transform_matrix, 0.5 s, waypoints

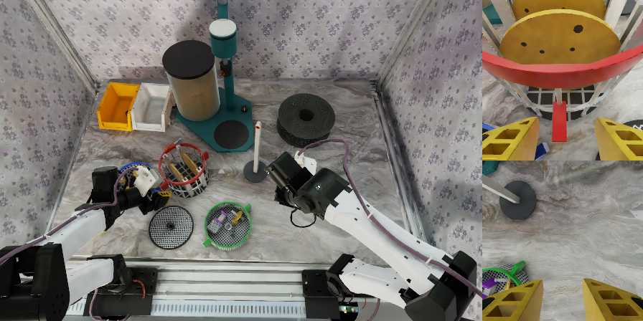R 207 -166 159, 40 2 -92, -24 -96 -12, 30. L 262 212 60, 52 -62 -59, -76 -65 1, 44. Camera -84 -49 877, 48 2 -88, 1 -100 -2
right matrix: 0.887 -0.236 0.397 0.207 -0.266 -0.964 0.021 -0.166 0.377 -0.125 -0.918 0.159; gripper: 0.030
left matrix: 0.391 -0.757 0.523 0.262 -0.438 -0.653 -0.618 0.212 0.810 0.012 -0.587 0.060; gripper: 0.044

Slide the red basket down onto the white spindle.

right matrix: 0.953 -0.213 0.217 0.187 -0.247 -0.959 0.141 -0.188 0.178 -0.188 -0.966 0.171; gripper: 0.032
left matrix: 0.389 -0.748 0.538 0.267 -0.438 -0.664 -0.606 0.215 0.810 0.000 -0.586 0.059
